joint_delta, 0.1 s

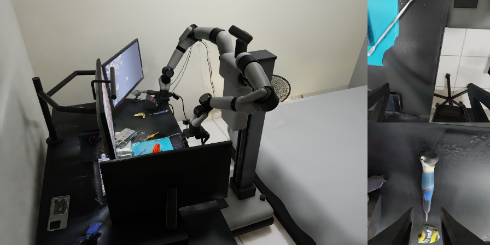R joints -70 70 -103 -91 -80 -22 -9, 324 -366 43, 26 0 -97, 0 100 0, 31. L joints -54 74 -74 -141 -6 58 -56, 310 187 135, 1 1 -100, -100 -3 -1, 89. Camera 765 1258 1070, -29 -77 -56, -94 35 0

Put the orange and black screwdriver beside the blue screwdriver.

R500502498498506501495501
